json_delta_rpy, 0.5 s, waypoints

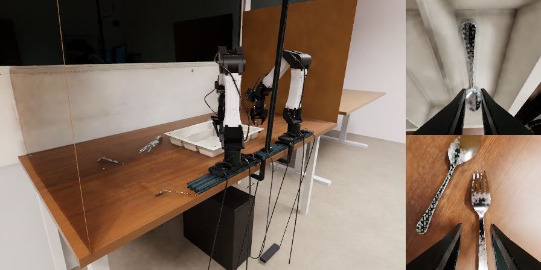R 272 -335 32, 24 -35 -91, -86 -50 -3, 40. L 212 79 62, -4 18 -98, -100 -6 3, 22. Camera -530 913 428, 69 -66 -31, -69 -72 0

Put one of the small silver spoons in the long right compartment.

{"right": {"position": {"x": -9.8, "y": 1.1, "z": -14.7}, "rotation": {"roll": 0.3, "pitch": 1.8, "yaw": 1.2}, "grip": 0.43}, "left": {"position": {"x": 4.5, "y": -9.3, "z": 40.8}, "rotation": {"roll": -2.4, "pitch": -1.8, "yaw": 0.2}}}
